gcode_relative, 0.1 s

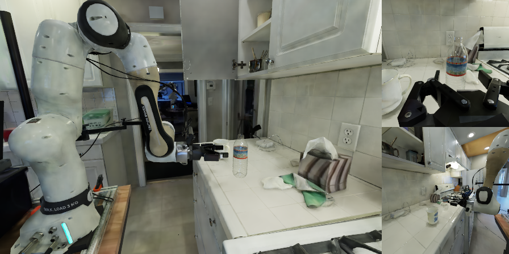R 580 68 122, 98 -20 -3, -20 -98 0, 85. Camera 286 -521 382, 23 95 -22, 97 -24 -4

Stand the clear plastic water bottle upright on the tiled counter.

G91 G1 X-1.4 Y0.2 Z2.9 A-0.1 B0.0 C-0.1 S85.0
